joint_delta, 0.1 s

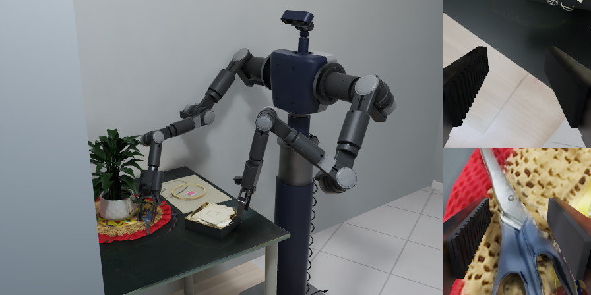R joints -41 98 83 -35 23 58 -42, 744 -47 22, 39 40 -83, 71 -70 -1, 47. L joints -129 -75 126 -105 -42 113 7, 533 303 151, 11 -17 -98, -83 -56 1, 47. Camera 1374 1420 893, -52 -78 -34, -83 56 0

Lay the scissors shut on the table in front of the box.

R502501499506498497501502 L500500500500500500500501
